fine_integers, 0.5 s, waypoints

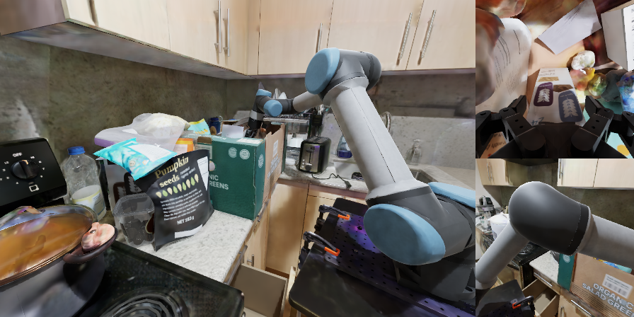R 737 -368 624, 29 2 -96, -15 99 -3, 85. Camera 220 575 885, 50 -81 -31, -85 -53 1
73663,-36833,62391,-2211,28432,-99,8472

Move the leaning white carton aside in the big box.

69630,-32280,61391,1676,31294,-1051,4284
